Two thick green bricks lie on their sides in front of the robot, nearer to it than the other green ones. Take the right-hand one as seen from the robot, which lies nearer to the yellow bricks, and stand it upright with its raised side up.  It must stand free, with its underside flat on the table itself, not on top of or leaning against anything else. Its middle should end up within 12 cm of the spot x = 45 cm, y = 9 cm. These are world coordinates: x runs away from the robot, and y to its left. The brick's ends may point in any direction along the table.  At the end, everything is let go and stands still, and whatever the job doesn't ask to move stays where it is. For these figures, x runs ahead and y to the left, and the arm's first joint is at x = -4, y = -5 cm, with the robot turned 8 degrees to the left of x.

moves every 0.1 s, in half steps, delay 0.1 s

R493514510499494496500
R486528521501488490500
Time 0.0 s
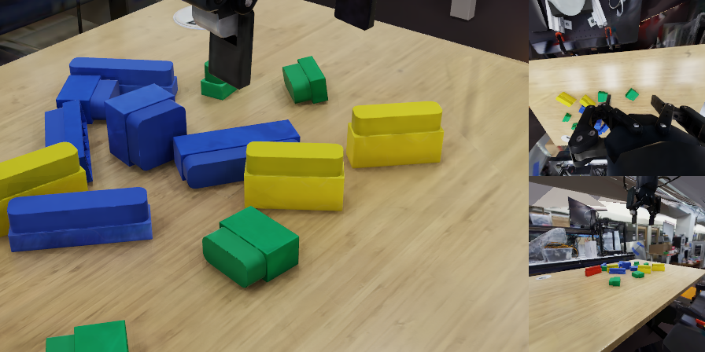C532 R505546347495600505431500428088e620450313

R473548536501478484500
R461562549499470477500
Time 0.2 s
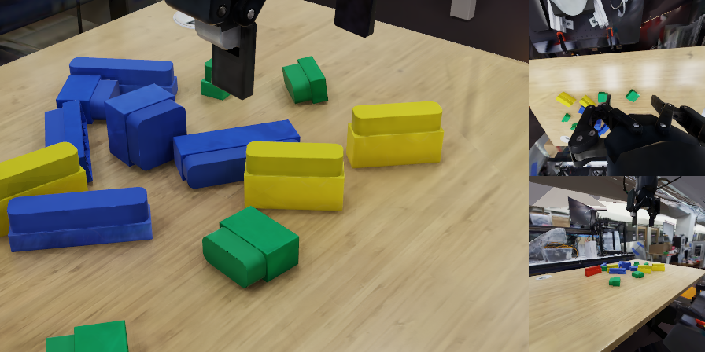C532 R505549348498600506434503425088e617448315

R457556548498474479500
R449560552497472476500
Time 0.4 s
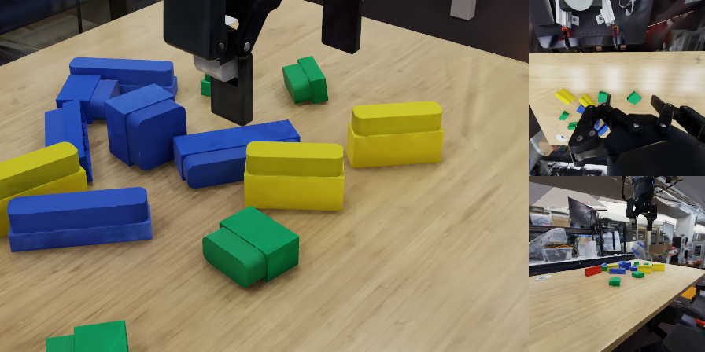C532 R504552351502600506438506422088e612447317

R446562555497468474500
R453550545498472479500
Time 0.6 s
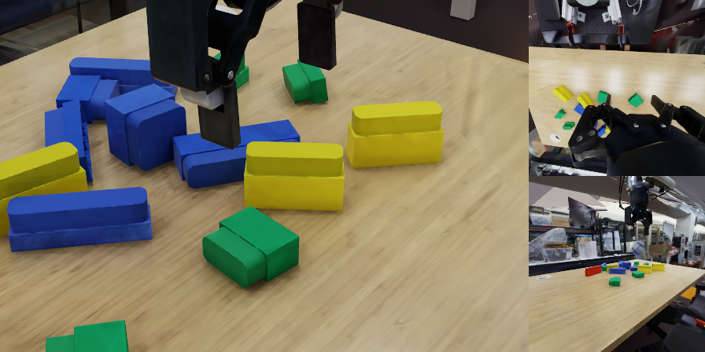C532 R501558355509599506445510417088e602445323

R451554546497470476500
R452558549498466472500
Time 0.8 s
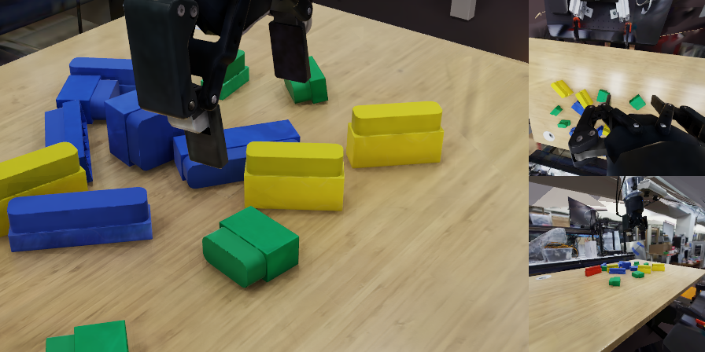C532 R500561357513599507450512414088e596444326

R460542538499472477500
R461548539497470474500
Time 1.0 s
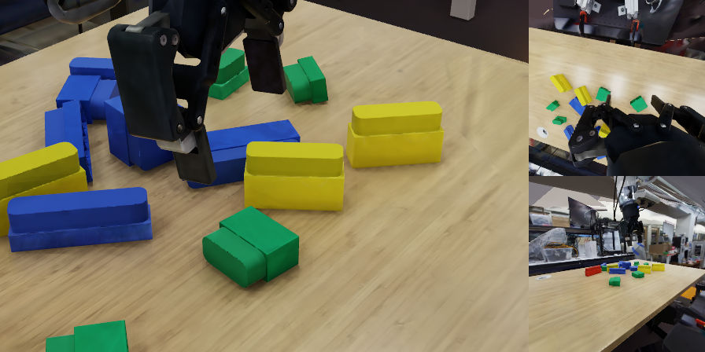C532 R496567361519598509459516410088e587445332

R462550543496466470500
R463554549498462466500
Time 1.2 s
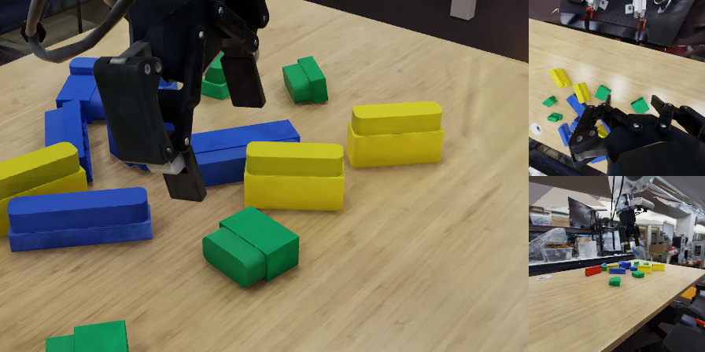C532 R495570363523597510465517408088e582446335

R461560553496460463500
R462562551497460462500
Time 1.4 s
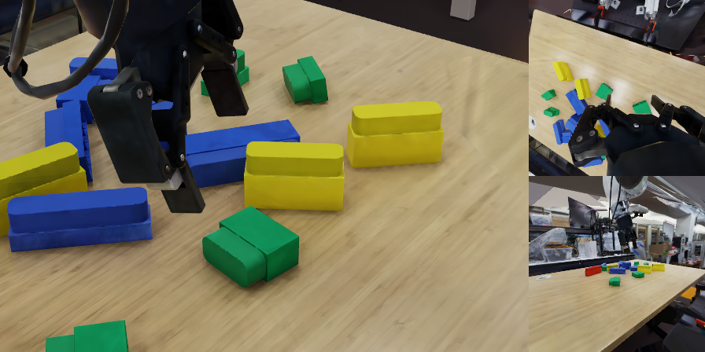C532 R493574366529595513476520405088e575448339

R463562549495460461500
R464558546495460461500
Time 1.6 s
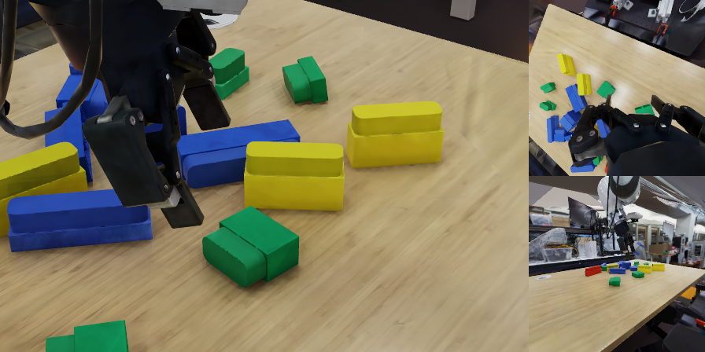C532 R492580371538591517490522403088e565452346

R465554542496460463500
R468548538496460463500
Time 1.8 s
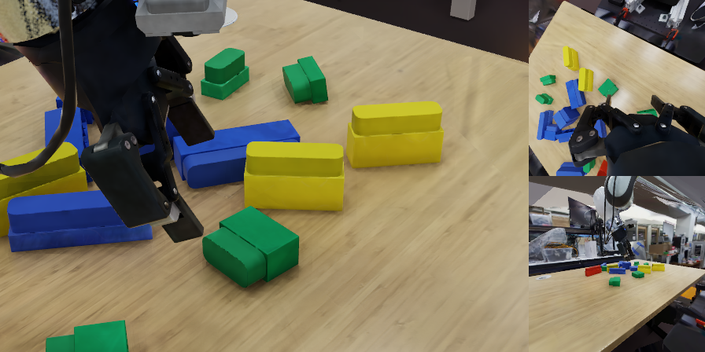C532 R490584374544588520502521402088e559456349

R470544537499458462500
R474540538499458462500
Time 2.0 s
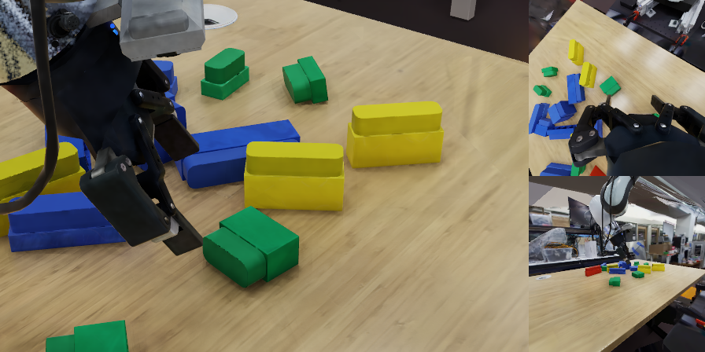C532 R489588376549584525514520403088e553461352

R476540539499460462500
R479538537499460462500
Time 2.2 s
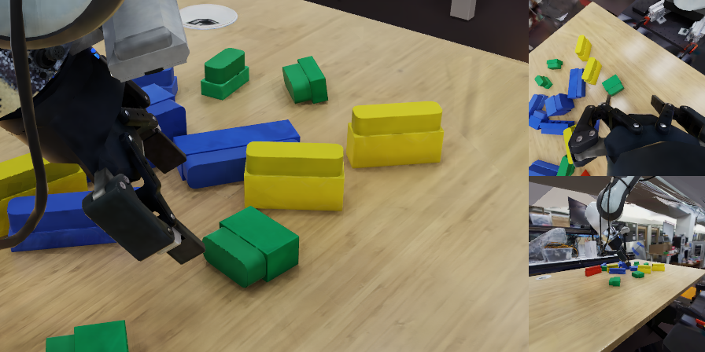C532 R488590378552580529523519405088e549464353

R483534537498460464500
R485522529500472473500
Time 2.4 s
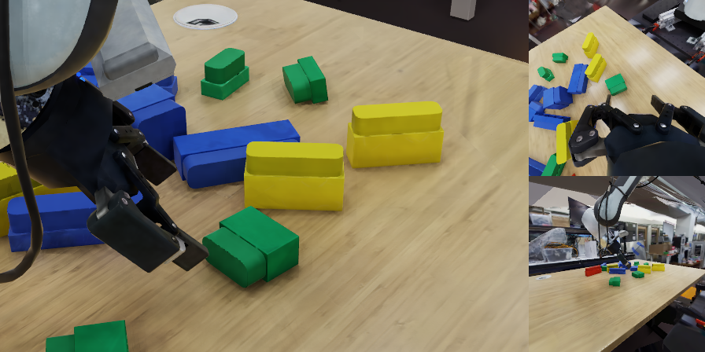C532 R487594380556576534534516408088e544468354

R488518526499474475500
R490512526501474475500
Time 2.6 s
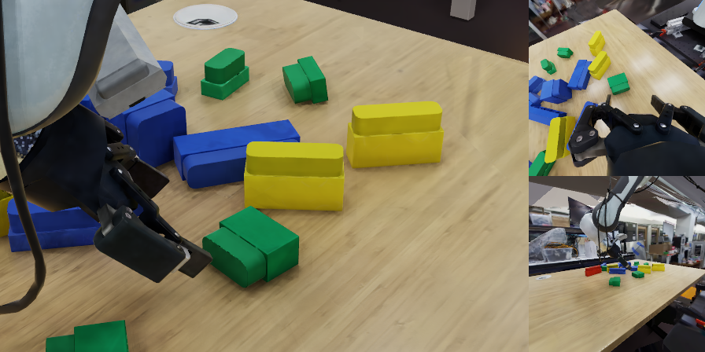C532 R487596381558572538542514410088e541472355

R491510524501474475500
R493510523501474475500
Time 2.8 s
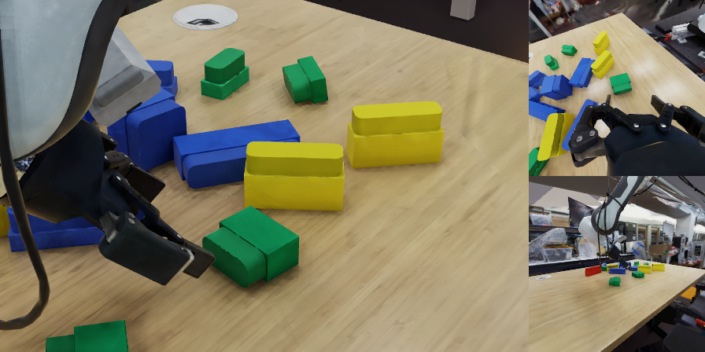C532 R487598383559569542549511413088e539474355

R494510521501474475500
R496510522501474475500
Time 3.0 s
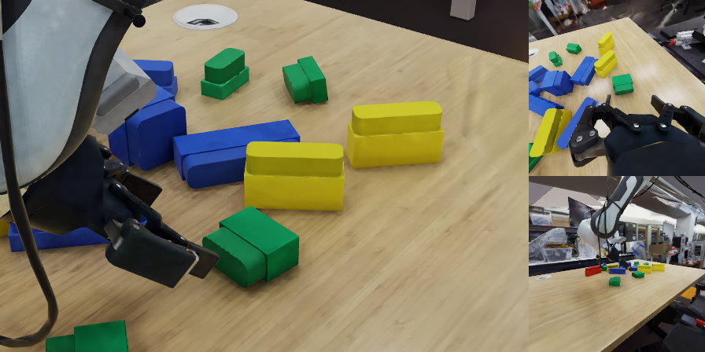C532 R487599383559566546555508417088e537476354

R495504517502480480500
R495502517501482482500
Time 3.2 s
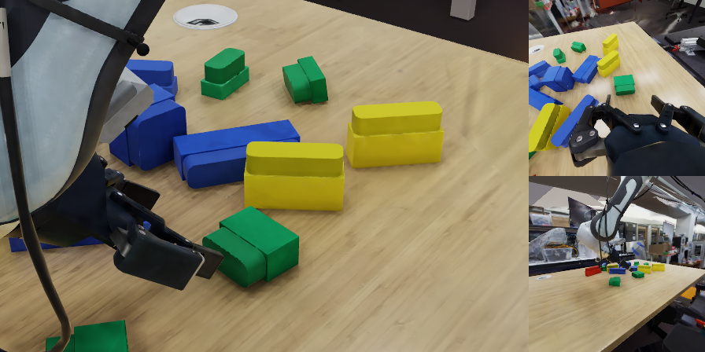C532 R487600384560563550560505420088e536477354

R495500517501482482500
R495498515500486485500
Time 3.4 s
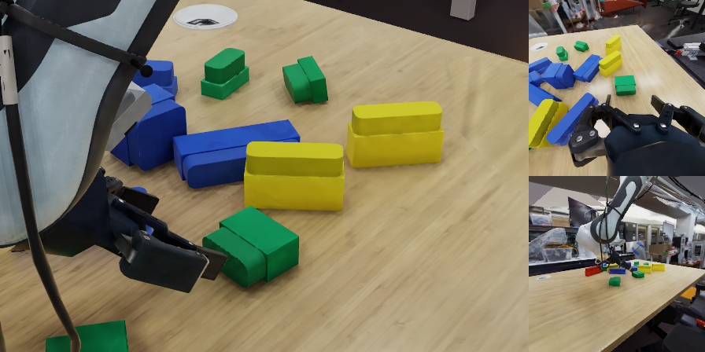C532 R487601385560561552564503423088e535479353

R494498513501492490500
R495496511502496492500
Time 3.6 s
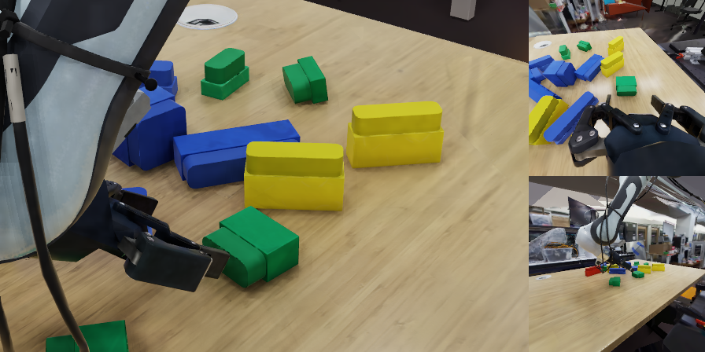C532 R488601385560559554566501425088e534479353

R494492513502498494500
R493492510
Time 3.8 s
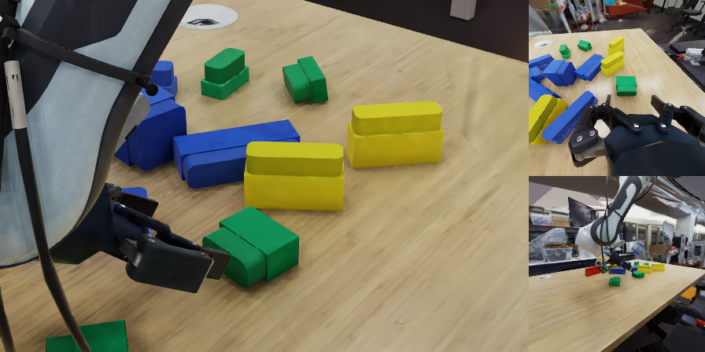C532 R488601385560559554567501426088e534480353

R493492510
R493496508
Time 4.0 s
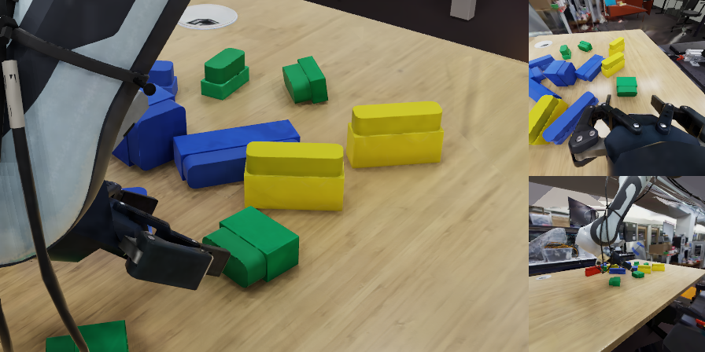C532 R487601386560558555567500426088e534480353

R494498505
hold
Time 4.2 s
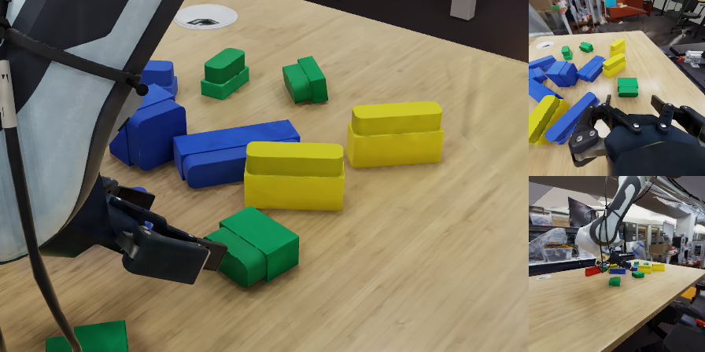C532 R487600386560558555567500426088e534480353

hold
hold
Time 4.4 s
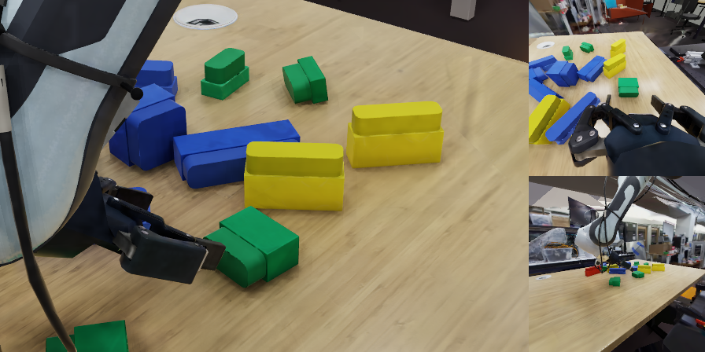C532 R487600386561557555567500426088e533481353

hold
hold
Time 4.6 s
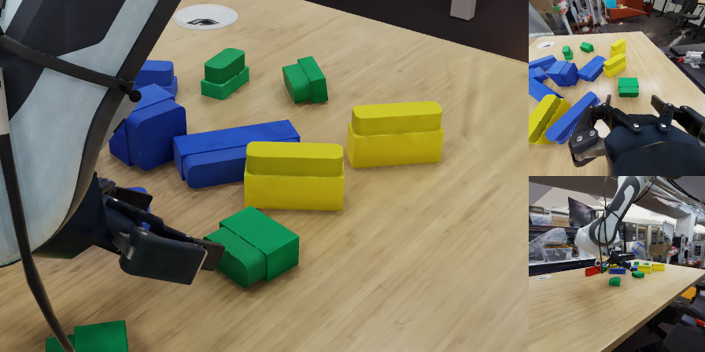C532 R486600386561557555567500426088e533481353

hold
R527508516
R549518533
R558520538
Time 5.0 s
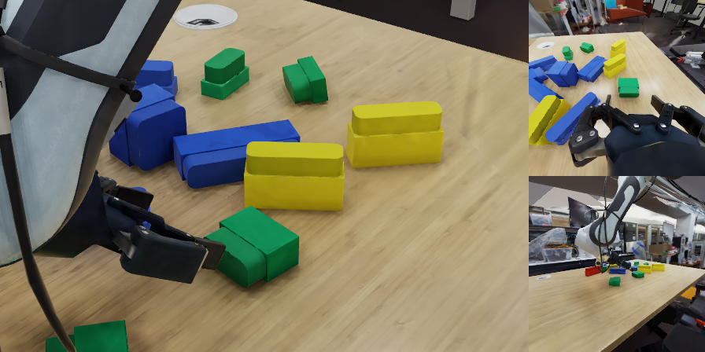C532 R487601387561557555567500426088e533481353

R556534535
R550538529496498505500
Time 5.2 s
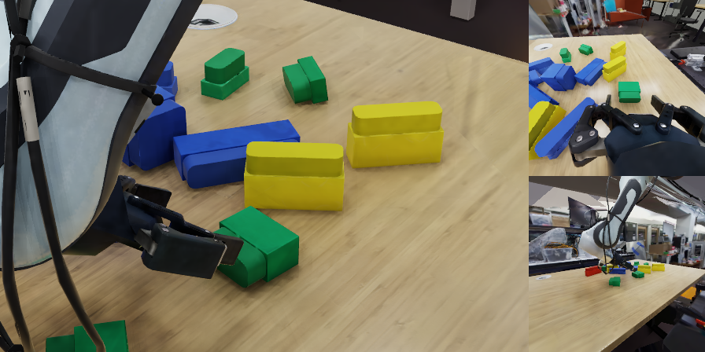C532 R491602391562555556567499426088e534481354

R542538521498498508500
R535536515498498508500
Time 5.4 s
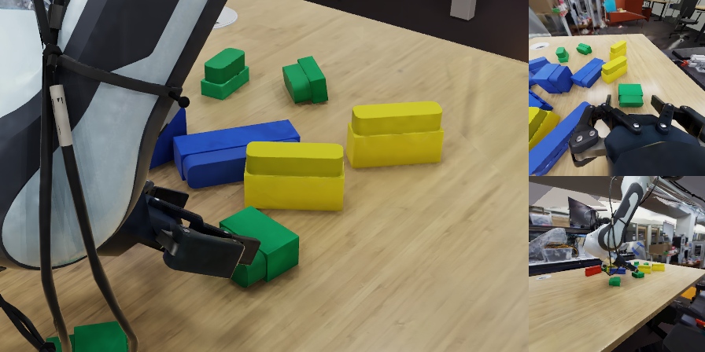C532 R494605394562555555567498426088e534481355

R528532510498500508500
R524526505500500508500
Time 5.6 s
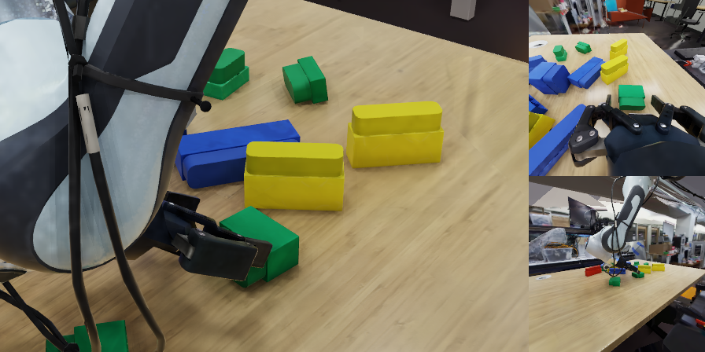C532 R496607395562555556568498427088e534481356

R520524504500502508500
R518526503500502508500
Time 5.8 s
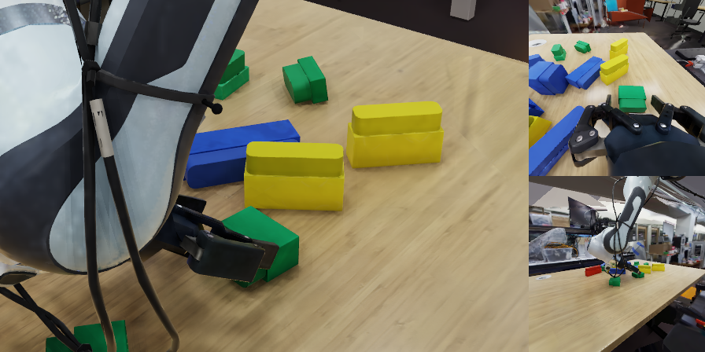C532 R497608396562555556568497427088e534481357

R518528503500502508500
R518528503500502508500
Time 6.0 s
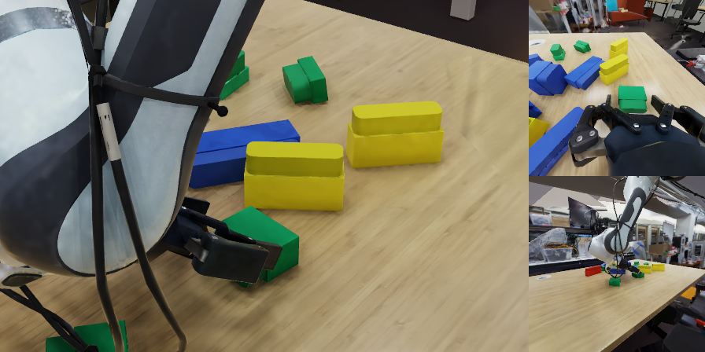C532 R498609397562555556568497427088e534481357

R520528504500502508500
R516524501500502508500
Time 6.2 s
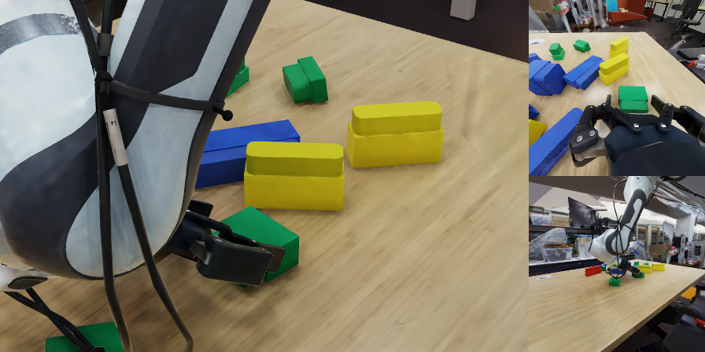C532 R499610397562555556568497427088e534482357

R513520498499502510500
R510516495499502510500
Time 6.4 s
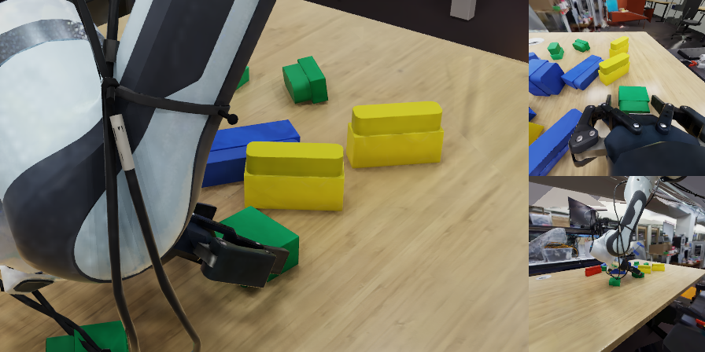C532 R499611398562555556568497427088e534482357

R508512494499502510500
R510512495500502508500
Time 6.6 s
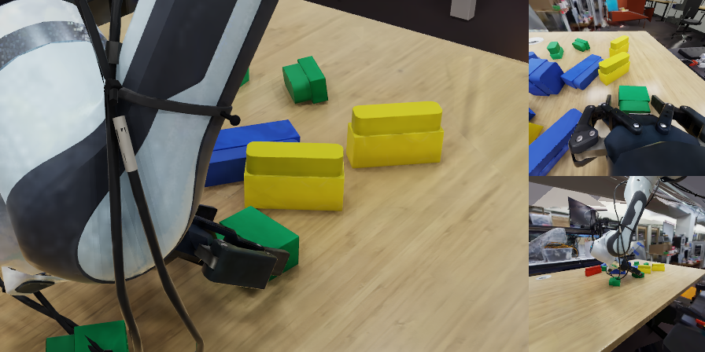C532 R499611398562555556569497427088e534482358

R510510495500502508500
R510508495500502506500
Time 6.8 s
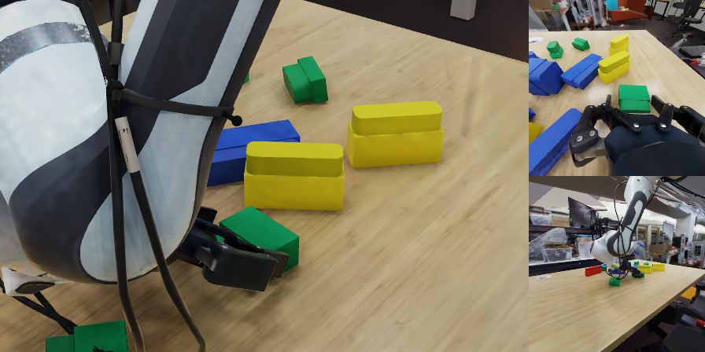C532 R499613398561556556568499427088e534482358

R507502496
R503496497
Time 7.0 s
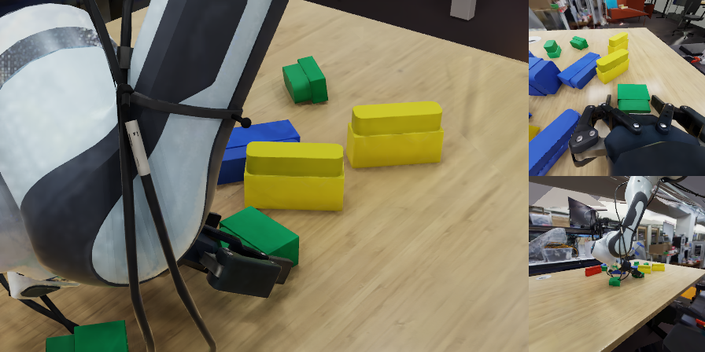C532 R500614398561556556568499427088e534482358

R501492498
R499492498
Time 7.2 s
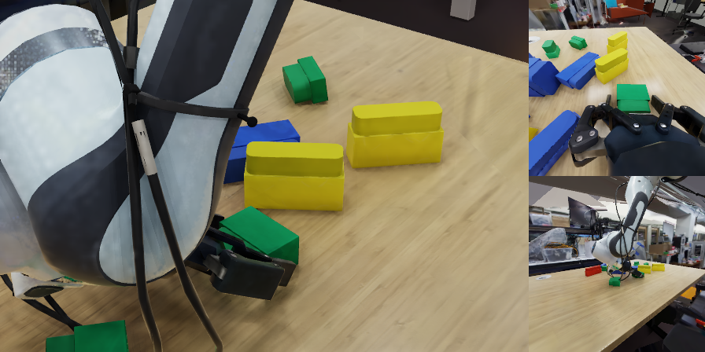C532 R501614398561557556568500426088e534482358

R499494498
hold
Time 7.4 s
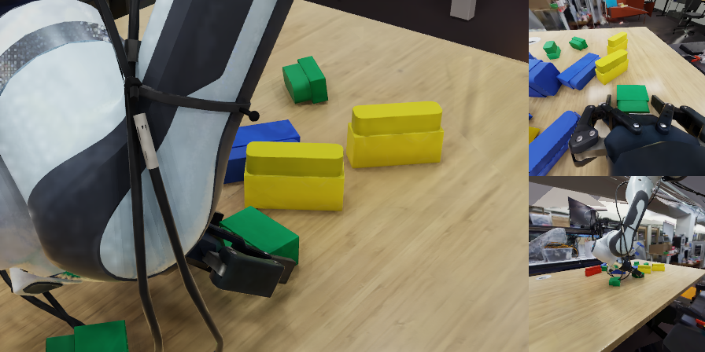C532 R500613397560557556568500426088e535481358

hold
hold
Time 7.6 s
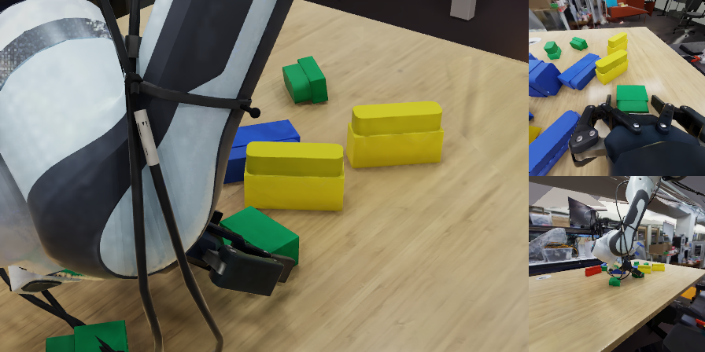C532 R501612397560557556568500427088e535481358

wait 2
R500502500500500500460
R500502500500500500460
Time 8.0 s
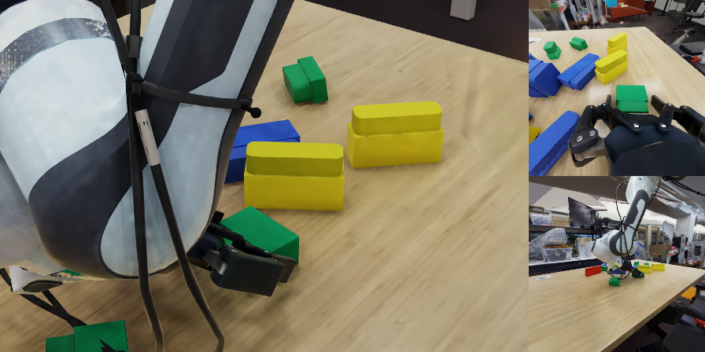C532 R501612397560557556568500427086e535481358

R498502499500500500460
R498500499500500500460
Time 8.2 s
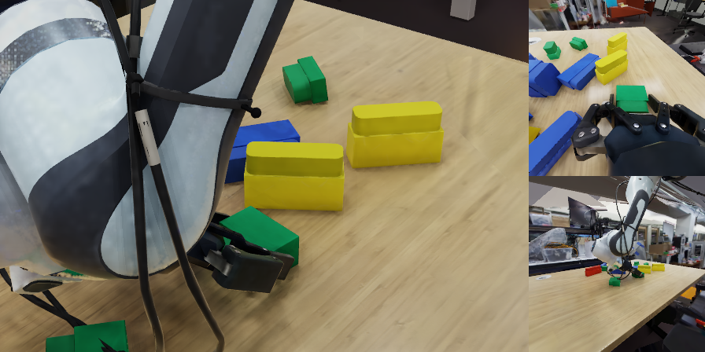C532 R501612397560557556568500427068e535481358

R498500499500500500460
R500502500500500500460
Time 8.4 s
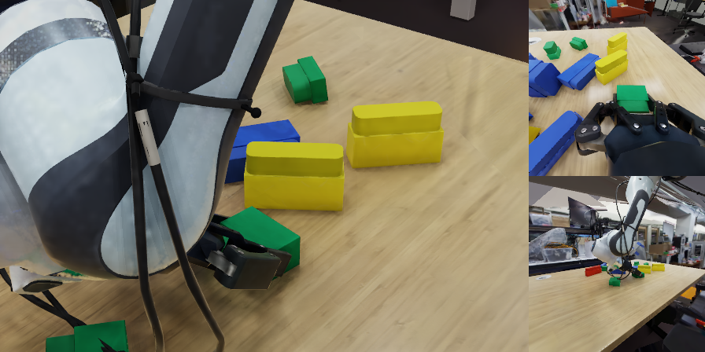C532 R501612397560557556568500427064e535481358

R500502500500500500460
R500502500500500500460
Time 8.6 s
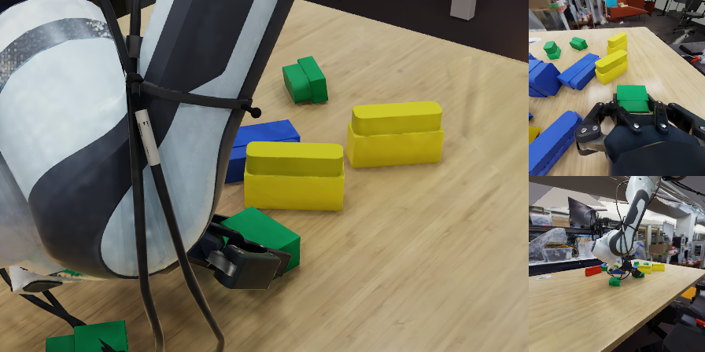C532 R501612397560557556568500427064e535481358

R500492500496502505490
R499482498495504511490
R499474496486508525490
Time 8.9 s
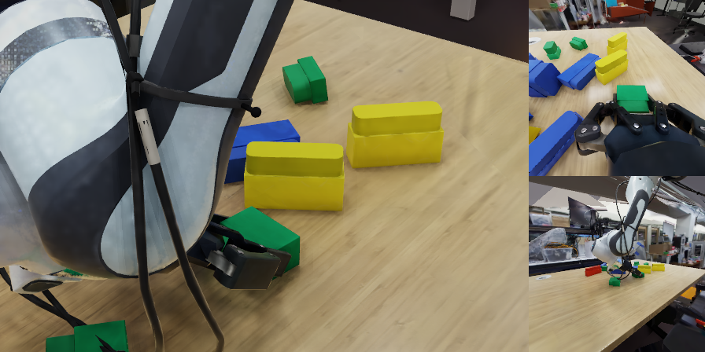C532 R500612397560558555568500426064e536480358

R502466494481510536490
R507462490477514543490
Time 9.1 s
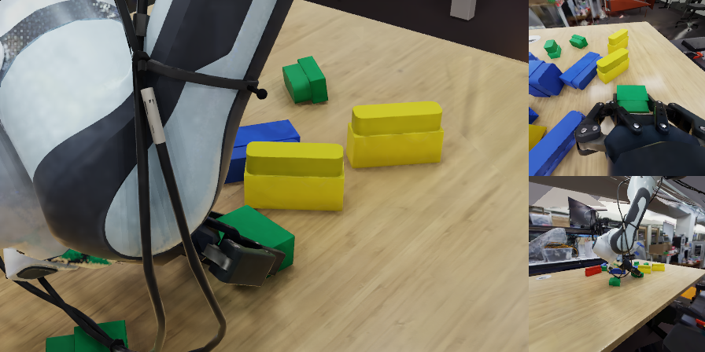C532 R499612397557563553567502426064e538478359

R512458487476516545490
R513458483476516547490
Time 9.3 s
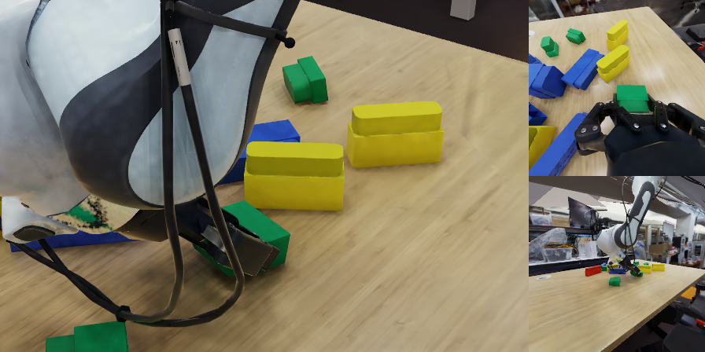C532 R498610398550572547564505424064e543472360

R514460479474516546490
R513464477474516546490
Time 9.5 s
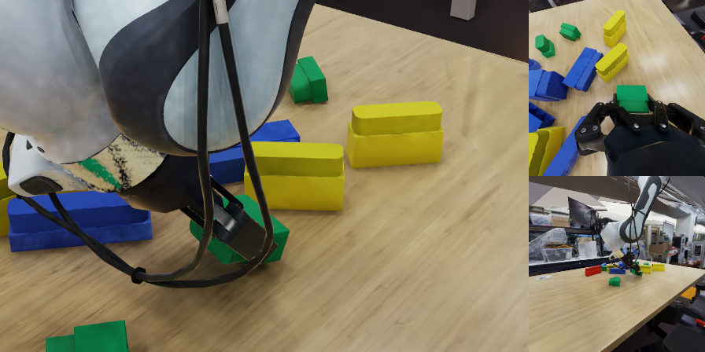C532 R497609397543581541560508421064e549467361

R513466477474514545490
R511468478474512545490
